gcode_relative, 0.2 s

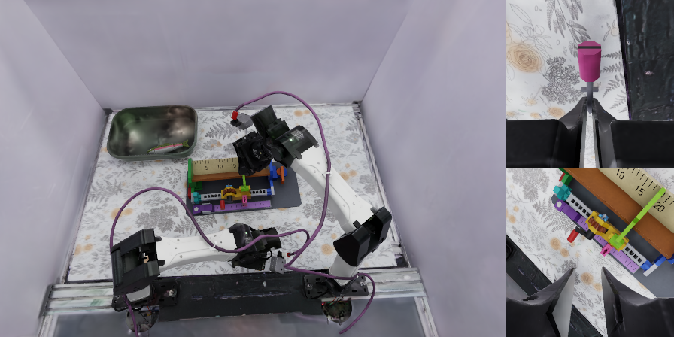R 310 -24 260, 28 58 -76, 65 -70 -30, 31. L 92 -3 48, -1 -10 -99, -97 24 -2, 5. Camera -81 -27 966, 48 -3 -88, -4 -100 1

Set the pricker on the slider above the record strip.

T1 G91 G1 X0.0 Y0.0 Z0.0 A0.0 B0.0 C0.0 S32.1
T2 G91 G1 X20.8 Y-5.6 Z10.9 A-5.8 B-2.1 C2.6 S0.0
